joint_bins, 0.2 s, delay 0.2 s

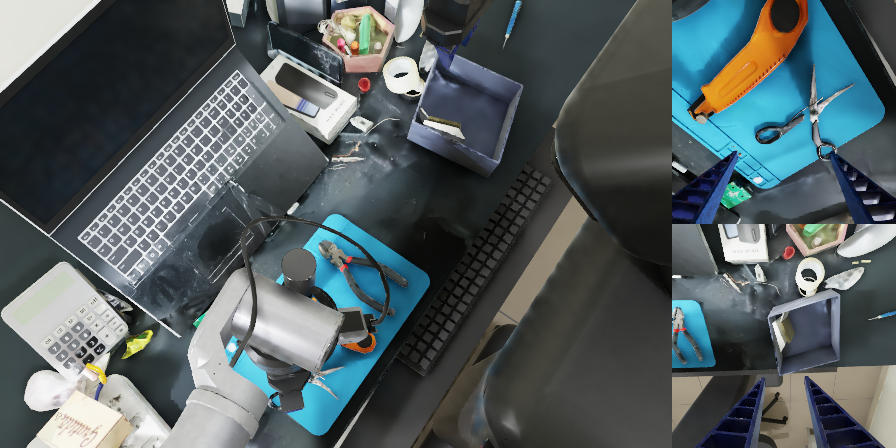R joints -74 -84 59 -116 -98 88 -38, 313 -274 247, 0 0 -100, 1 -100 0, 41. L joints -58 56 -75 -117 58 76 142, 280 164 47, 0 0 -100, -76 65 0, 95. Camera 149 219 955, 20 -27 -94, -81 -59 0

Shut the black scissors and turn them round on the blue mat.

128 128 128 128 128 128 128 103 127 128 127 128 128 127 128 236
